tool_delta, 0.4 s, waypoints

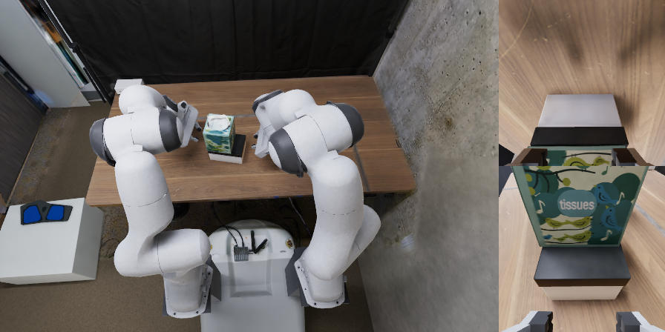R 14 1000 708, -63 77 11, 17 1 98, 44. L -251 1000 751, 63 77 -11, 17 0 99, 43. Camera 1119, -1 86 50, 100 1 0

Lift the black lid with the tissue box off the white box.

R498498537501500499499 L502499537500500500501
